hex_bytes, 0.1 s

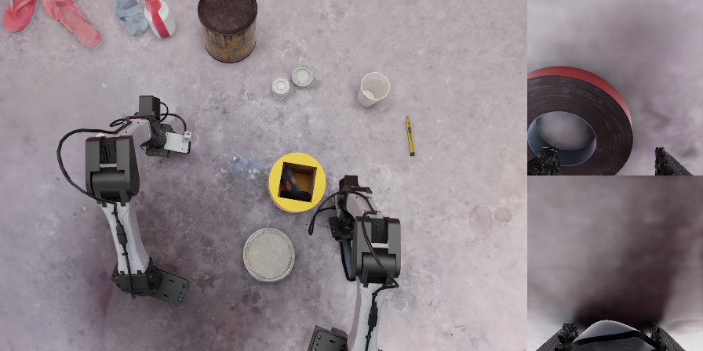R 248 1277 -28, 6 88 -46, 99 0 13, 36. L -328 1254 268, 0 100 0, -10 0 -100, 47. Camera 1291, -1 99 13, 100 1 0

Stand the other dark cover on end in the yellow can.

790801736800800800AD5800800800800800800822
